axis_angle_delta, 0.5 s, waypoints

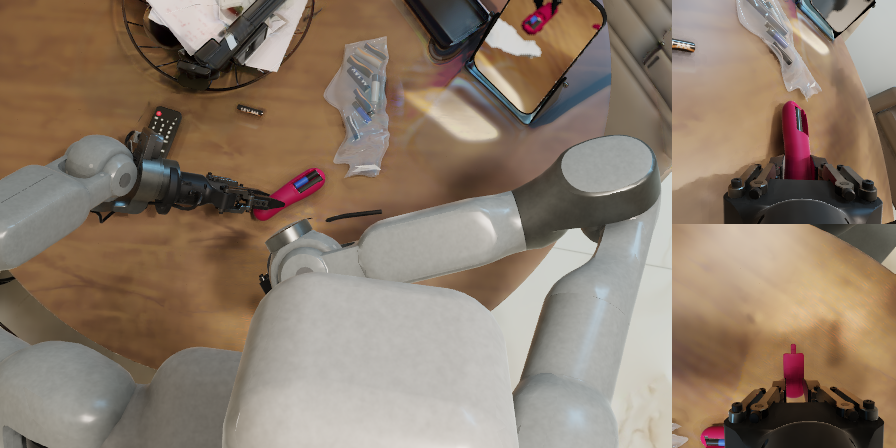R 254 83 66, 16 15 -97, -63 78 2, 21. L 376 121 28, 12 -84 -52, -44 -52 73, 30. Camera 24 -21 1345, 24 3 -97, 12 -99 0

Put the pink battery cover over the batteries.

right position: 4.4 -7.1 1.9; rotation: -0.06 0.08 -1.00 25.5; gripper: 0.8
left position: -0.6 -1.0 0.9; rotation: 0.20 0.06 0.98 2.6; gripper: 0.0
